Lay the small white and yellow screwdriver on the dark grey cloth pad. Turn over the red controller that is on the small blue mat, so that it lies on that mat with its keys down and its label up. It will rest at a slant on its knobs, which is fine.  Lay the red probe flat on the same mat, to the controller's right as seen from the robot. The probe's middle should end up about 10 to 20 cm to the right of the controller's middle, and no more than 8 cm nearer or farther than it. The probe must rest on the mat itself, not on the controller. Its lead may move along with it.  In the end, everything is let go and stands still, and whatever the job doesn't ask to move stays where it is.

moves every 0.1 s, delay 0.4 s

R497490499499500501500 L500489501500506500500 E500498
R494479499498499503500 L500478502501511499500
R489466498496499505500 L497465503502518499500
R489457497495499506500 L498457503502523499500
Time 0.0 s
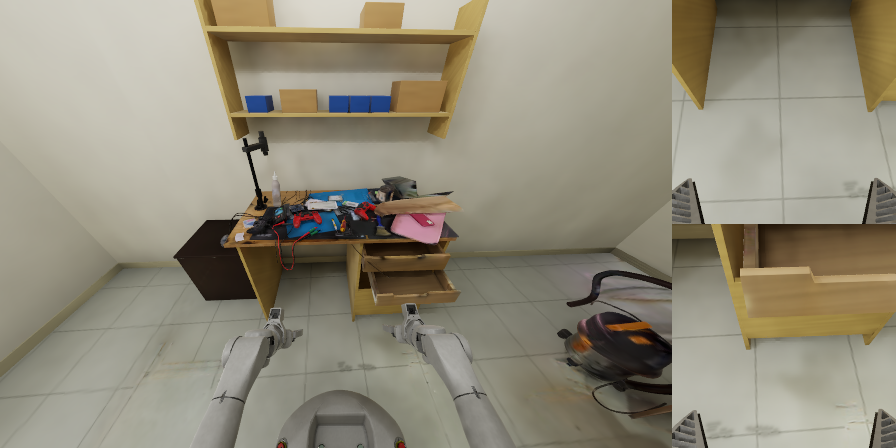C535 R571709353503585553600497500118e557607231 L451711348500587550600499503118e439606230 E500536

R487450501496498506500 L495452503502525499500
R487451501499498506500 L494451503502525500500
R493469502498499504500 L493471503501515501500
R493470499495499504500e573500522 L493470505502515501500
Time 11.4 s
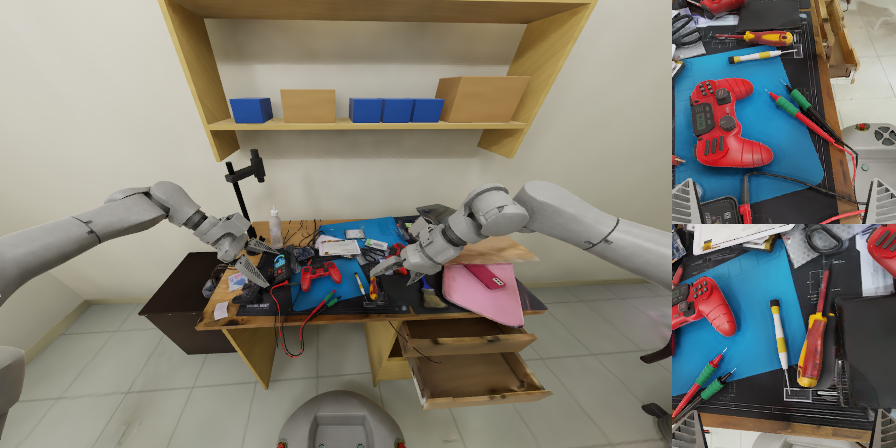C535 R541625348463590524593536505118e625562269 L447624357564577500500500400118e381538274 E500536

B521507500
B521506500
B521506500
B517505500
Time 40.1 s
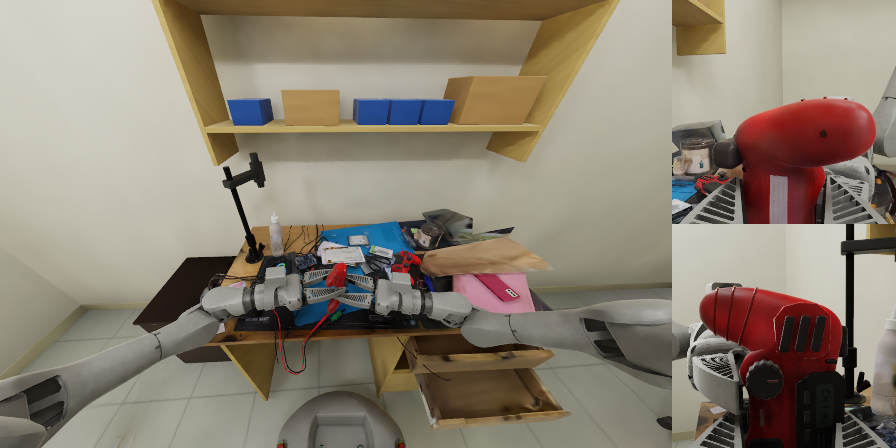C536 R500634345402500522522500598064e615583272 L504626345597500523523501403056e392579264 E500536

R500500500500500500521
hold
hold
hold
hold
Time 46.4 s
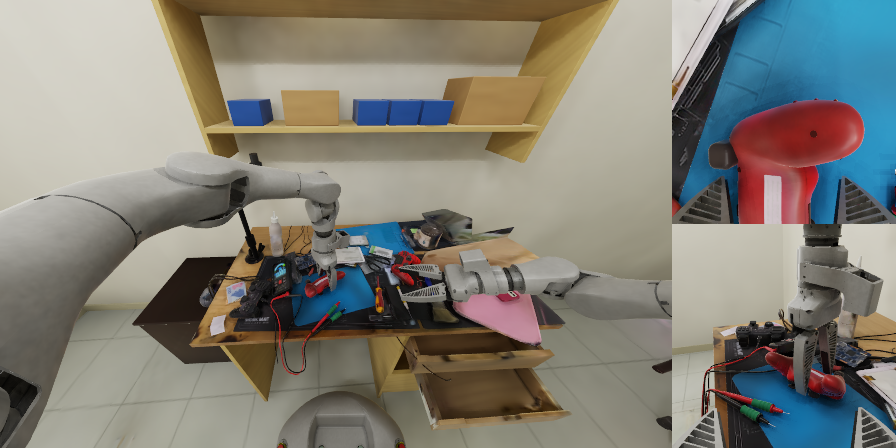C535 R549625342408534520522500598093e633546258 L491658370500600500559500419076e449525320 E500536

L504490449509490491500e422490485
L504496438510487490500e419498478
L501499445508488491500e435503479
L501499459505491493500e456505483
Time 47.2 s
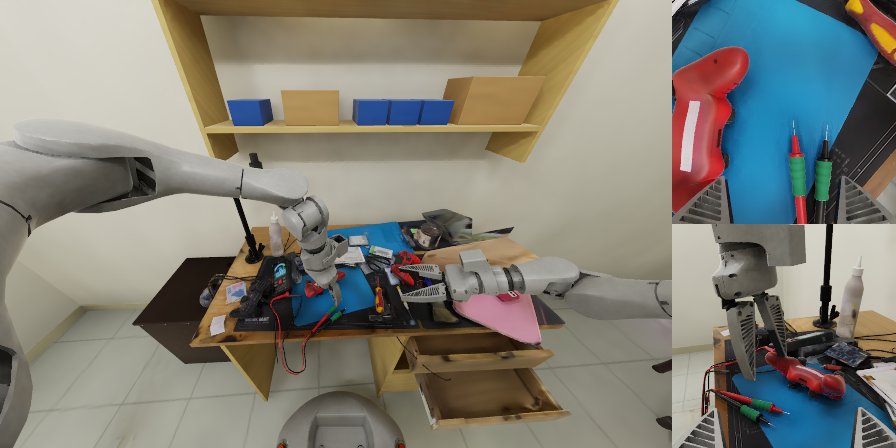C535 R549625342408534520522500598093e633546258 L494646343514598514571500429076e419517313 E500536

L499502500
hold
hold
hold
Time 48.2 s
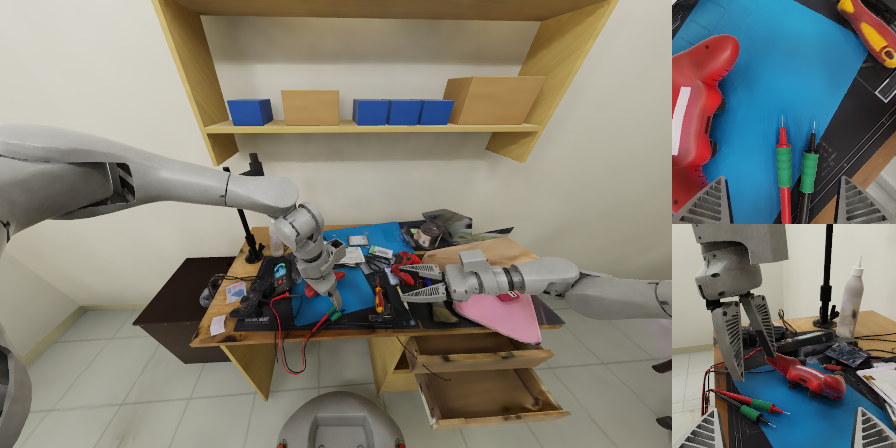C535 R549625342408534520522500598093e633546258 L495646342515598515572500431074e416519311 E500536

L505530503499499500486e515514508
L506522504500500500486
L505517502500500500486
L503512501500500500486
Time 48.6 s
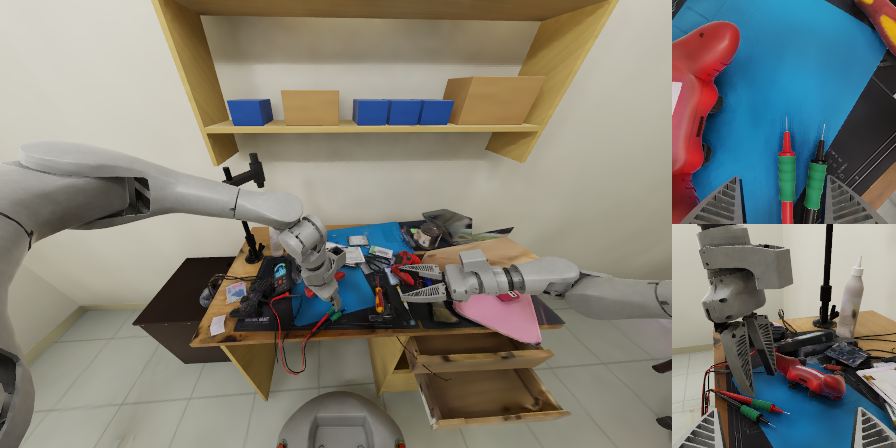C535 R549625342408534520522500598093e633546258 L495657343513598515575500434052e419524314 E500536

L502509501500500499490
L502504501
hold
hold
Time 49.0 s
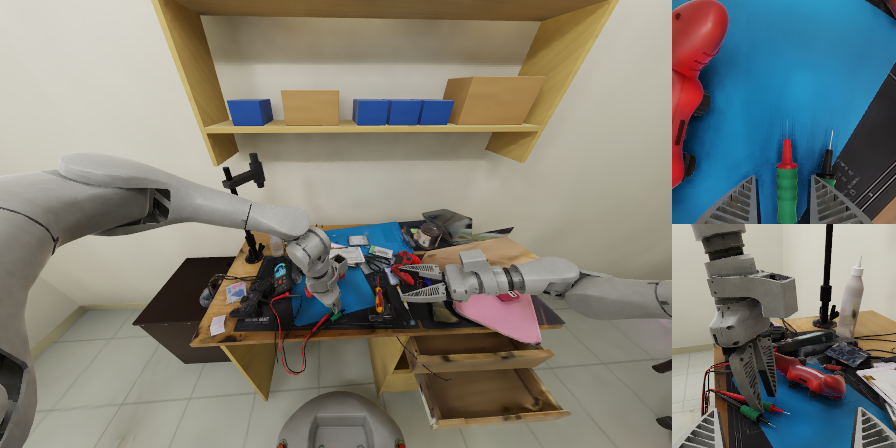C535 R549625342408534520522500598093e633546258 L497664344513598516575501434028e422527316 E500536

hold
L501500501499500500495
L500500501500500500495
L500500499500501500490
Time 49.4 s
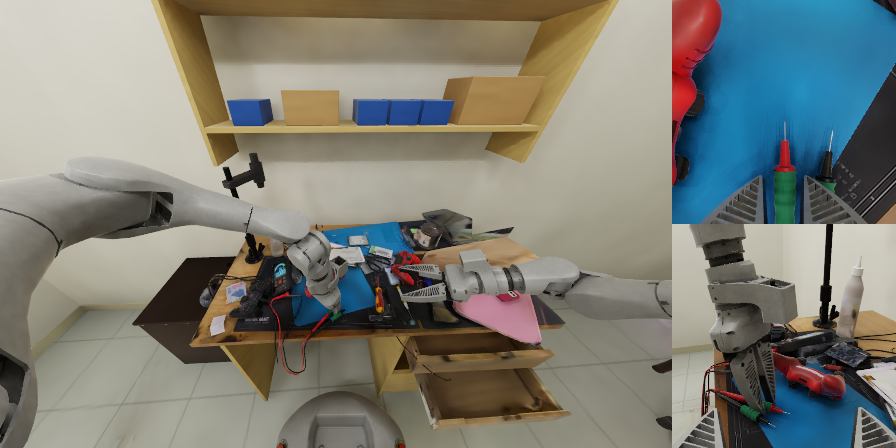C535 R549625342408534520522500598093e633546258 L497665344514598516575500434025e422529316 E500536

L500500498500501500490
L500500499500500500492
L500500499499500500494
L500500500500500500495
L500500500500500500495
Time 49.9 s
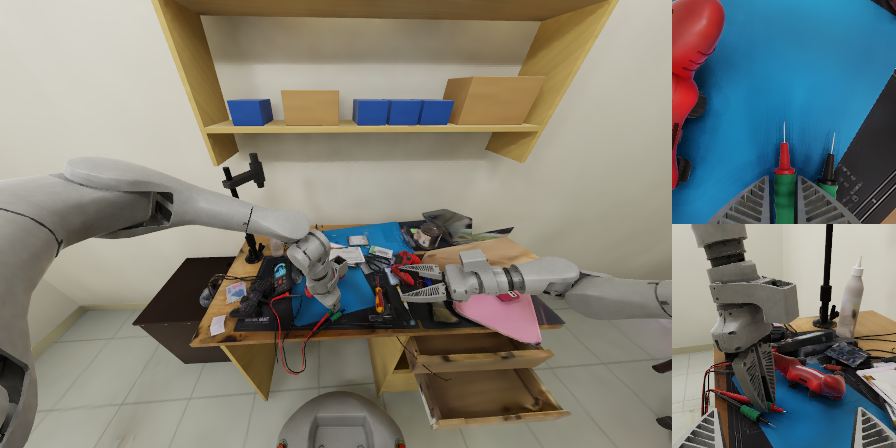C535 R549625342408534520522500598093e633546258 L497665345514598516575500434013e422529316 E500536

L500500500500500500505
hold
hold
hold
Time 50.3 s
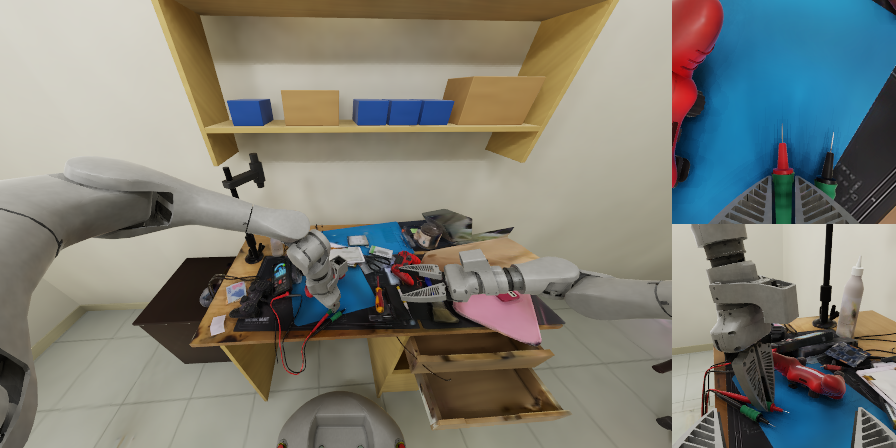C535 R549625342408534520522500598093e633546258 L497665344514598515575500434012e422529316 E500536

L500492501
L500483501
L501475492
L502472484
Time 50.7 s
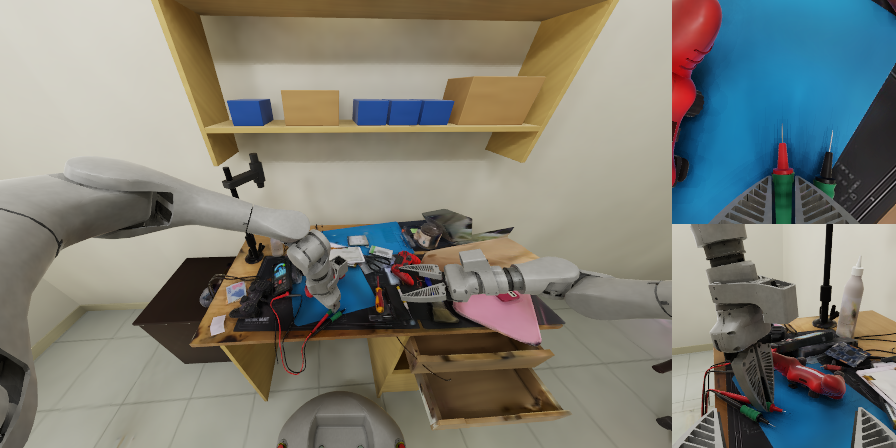C535 R549625342408534520522500598093e633546258 L497665344514598515575500434012e422528316 E500536

L510478478500502500500
L518485477501503500500
L532493486500505500500
L543497496500506499500e541490512
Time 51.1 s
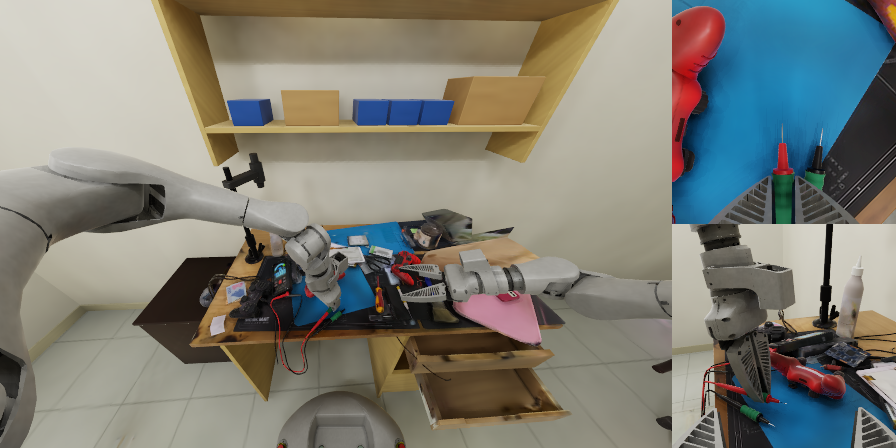C535 R549625342408534520522500598093e633546258 L497657340513598515575500434012e422525315 E500536

L544500507500506500500e547491512
L543499514501506500500
L531500526500505500500
L520503533499504500500
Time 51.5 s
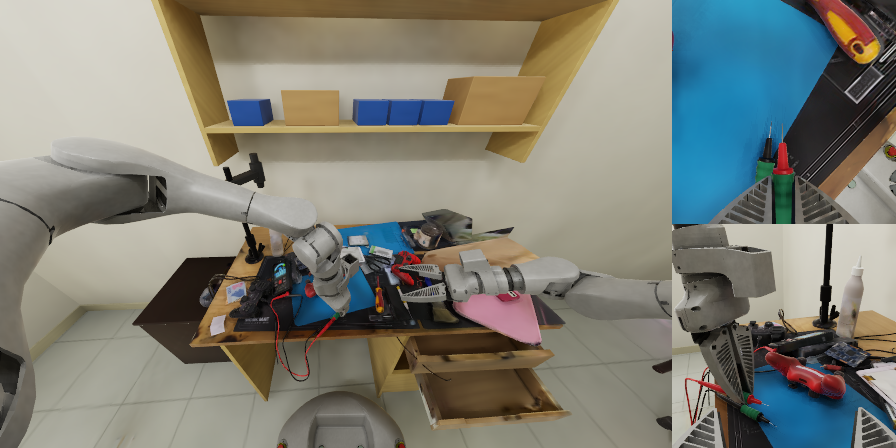C535 R549625342408534520522500598093e633546258 L508654335514598514571500430012e428522317 E500536

L512504542500503500500
L511504541500503500500
L510504541500503501500
L510504540500503501500
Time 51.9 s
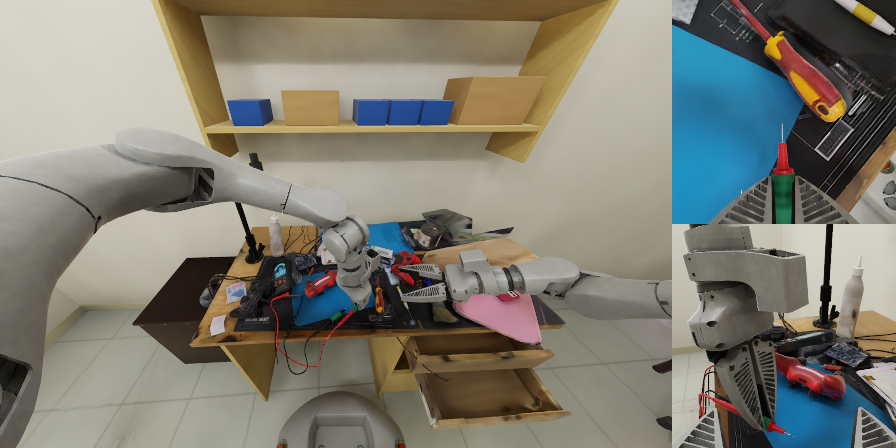C535 R549625342408534520522500598093e633546258 L520653345516598514567500426012e442520320 E500536

L509508532499503500500
L507513524e523516499
L504520512e515520500
L502526501
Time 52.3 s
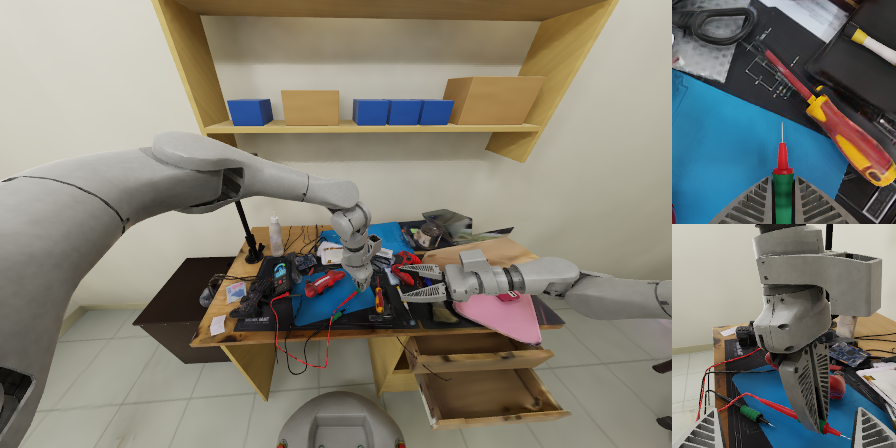C535 R549625342408534520522500598093e633546258 L524655363516598514564501423012e452523320 E500536

L501523496
L502517498
L502509500
L502504500
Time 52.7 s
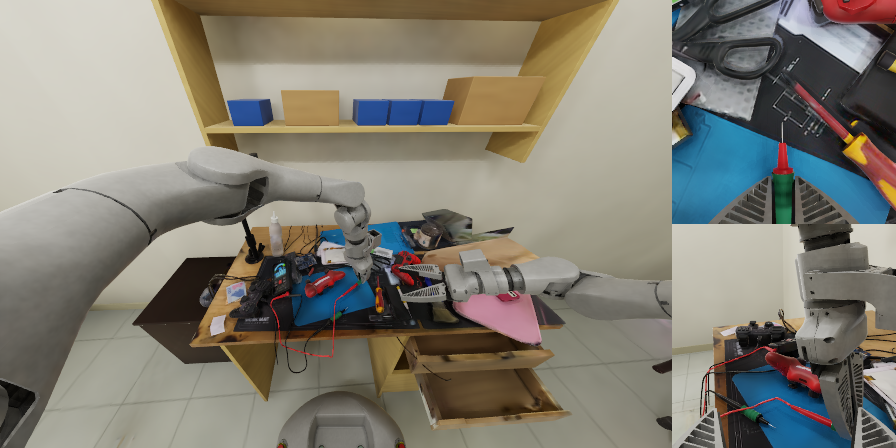C535 R549625342408534520522500598093e633546258 L525661370516598513563500422012e460528320 E500536

hold
hold
L501501500500500500514
L501501500500500500514
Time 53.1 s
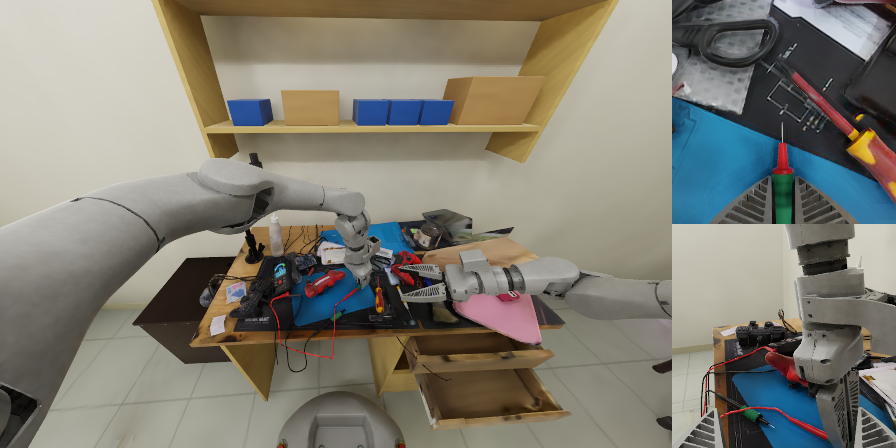C535 R549625342408534520522500598093e633546258 L526665369516598512563500422012e461531320 E500536

L501501500500500500510
hold
hold
hold
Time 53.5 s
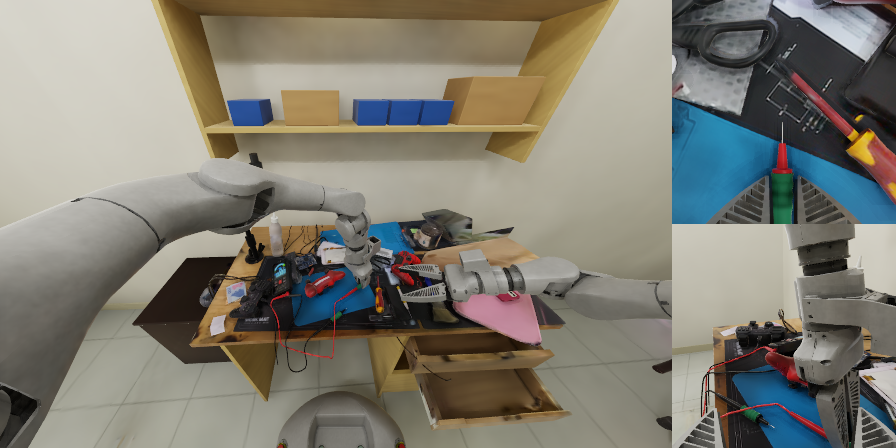C535 R549625342408534520522500598093e633546258 L526665369516598512563500422023e461531320 E500536

hold
hold
hold
L498491499
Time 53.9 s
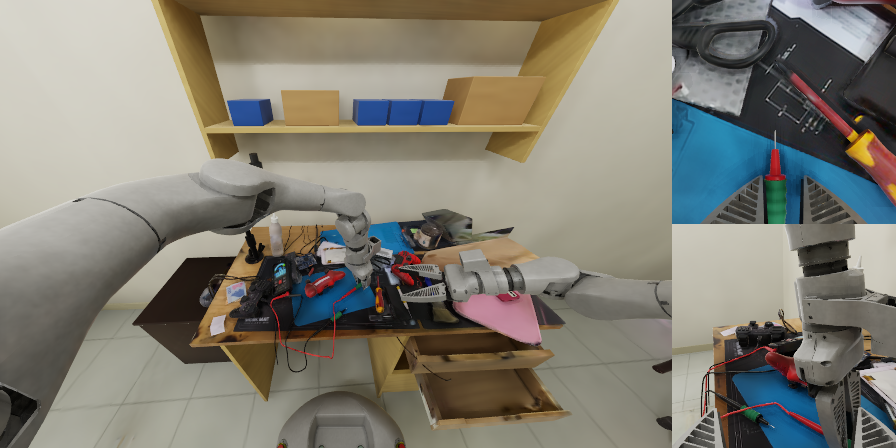C535 R549625342408534520522500598093e633546258 L526665369516598512563500422024e461530320 E500536

L497483498
L495469497
L492460496
L491449497
L491442498
L492451499
L493464500e488479496
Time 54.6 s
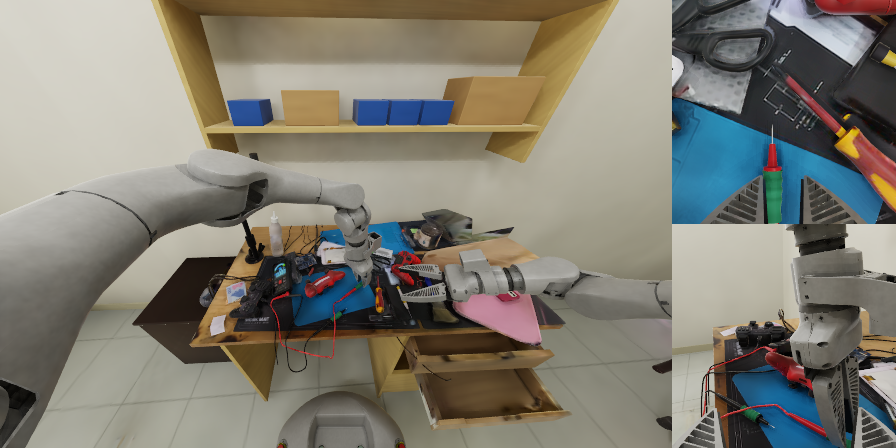C535 R549625342408534520522500598093e633546258 L525656368517598512563499422024e457524320 E500536

L495481500
L497493500
L498498498
L499498498
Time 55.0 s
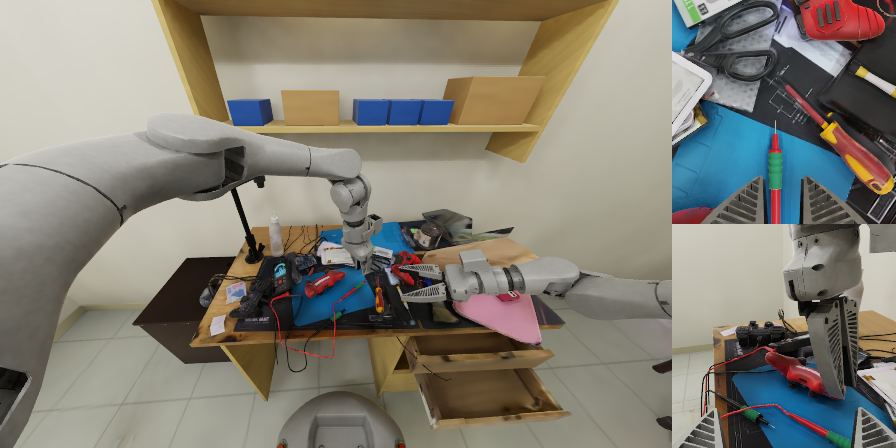C535 R549625342408534520522500598093e633546258 L523638367516598512563499422024e452515319 E500536

L499498499
L499498499
L499498499
hold
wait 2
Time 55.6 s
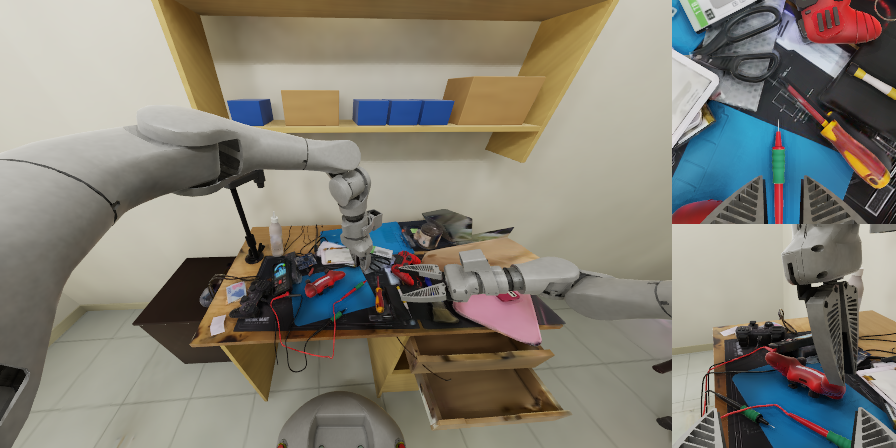C535 R549625342408534520522500598093e633546258 L522636367516598512563500422024e451513319 E500536

hold
hold
hold
hold
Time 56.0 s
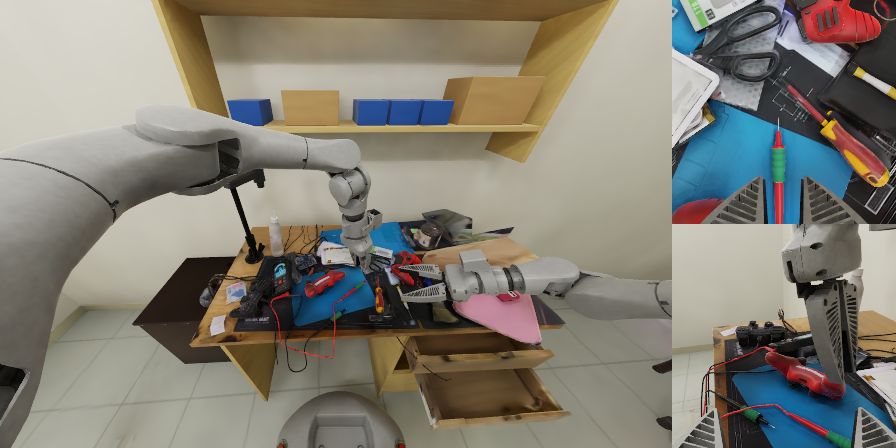C535 R549625342408534520522500598093e633546258 L522636367516598512563500422024e451513319 E500536

hold
hold
hold
hold
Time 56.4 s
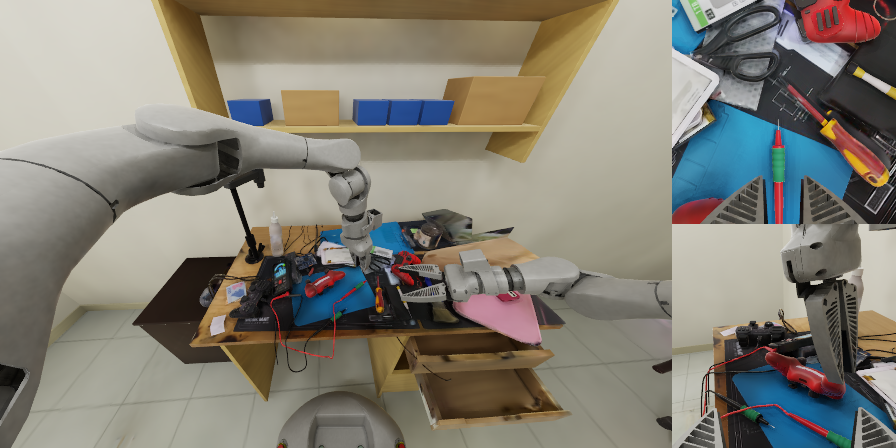C535 R549625342408534520522500598093e633546258 L522636367516598512563500422024e451513318 E500536

hold
hold
hold
hold
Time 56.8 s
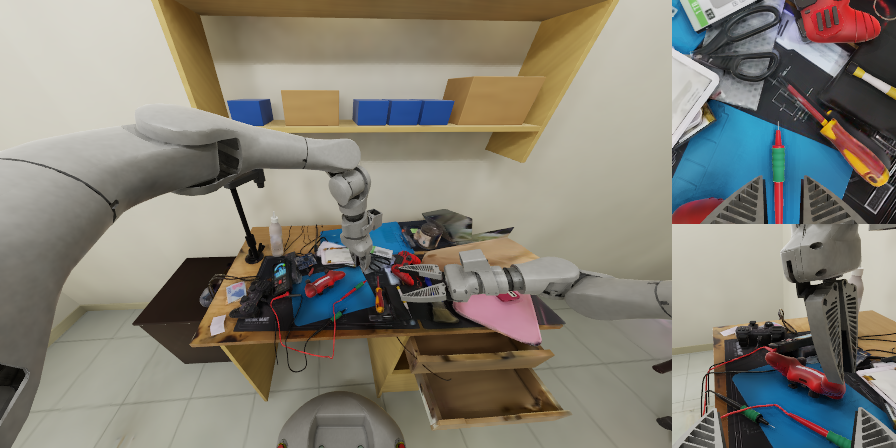C535 R549625342408534520522500598093e633546258 L522636367516598512563500422024e451513318 E500536

done
